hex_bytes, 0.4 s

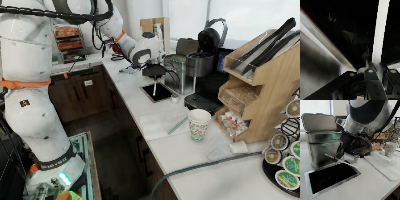R 8 390 949, 7 89 45, -99 1 13, 9. Camera 487, -4 50 87, 100 9 0

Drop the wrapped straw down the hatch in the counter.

7A481A8CF7DA7B27E6FF3
